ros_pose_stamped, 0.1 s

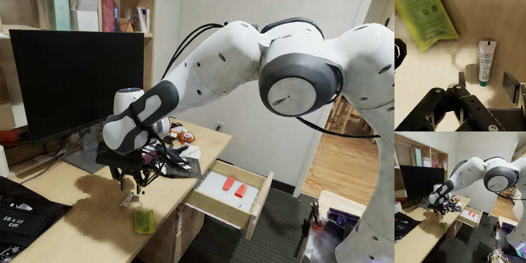R 678 132 50, -2 0 -100, 93 38 -1, 52. Camera 183 597 597, 45 -79 -42, -83 -54 12
pose: {position: {x: 0.6784, y: 0.1316, z: 0.0496}, orientation: {x: -0.558, y: -0.830, z: 0.004, w: 0.007}}
gripper: {position: 0.0519}

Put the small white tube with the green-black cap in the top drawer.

pose: {position: {x: 0.6836, y: 0.1374, z: 0.0419}, orientation: {x: -0.566, y: -0.825, z: 0.002, w: 0.000}}
gripper: {position: 0.0517}
